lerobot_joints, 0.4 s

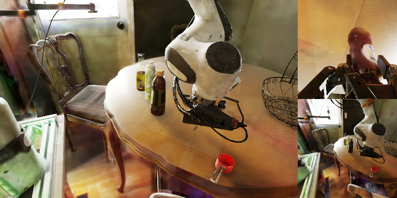R joints -5 24 0 -124 74 148 -124, 604 16 100, 35 49 -80, -80 60 1, 47. Camera 228 -396 483, 31 78 -55, 93 -37 1
{"j1.pos": -4.8, "j2.pos": 23.8, "j3.pos": -0.1, "j4.pos": -124.5, "j5.pos": 74.3, "j6.pos": 147.8, "j7.pos": -124.5, "grip.pos": 53}

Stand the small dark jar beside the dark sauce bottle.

{"j1.pos": -5.1, "j2.pos": 13.8, "j3.pos": 1.9, "j4.pos": -138.3, "j5.pos": 77.0, "j6.pos": 145.8, "j7.pos": -135.0, "grip.pos": 8}
